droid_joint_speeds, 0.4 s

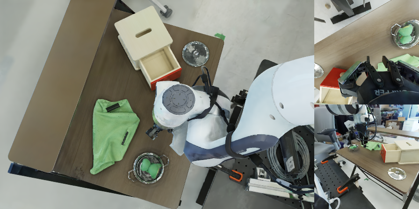R joints -2 29 11 -126 -12 161 35, 561 110 84, 8 5 -100, 26 96 7, 45. Camera 499 255 1102, 10 -19 -98, -89 -46 0

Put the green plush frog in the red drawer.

[0.33, 0.09, 0.10, 0.23, -0.15, -0.29, -0.09, 0.47]
